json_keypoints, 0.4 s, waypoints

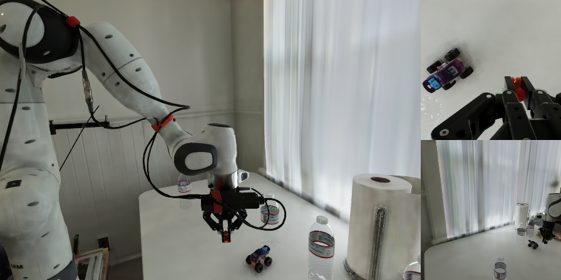R 457 -52 114, 1 -1 -100, -91 41 -1, 15. Camera 220 -557 523, 37 91 -19, 92 -38 -6
{"arm": {"points": [455.9, -50.8, 234.3, 473.5, -58.9, 114.5, 441.4, -44.7, 114.0]}}

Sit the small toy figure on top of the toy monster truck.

{"arm": {"points": [523.6, -62.2, 230.7, 532.6, -65.5, 110.7, 513.6, -59.0, 110.8]}}
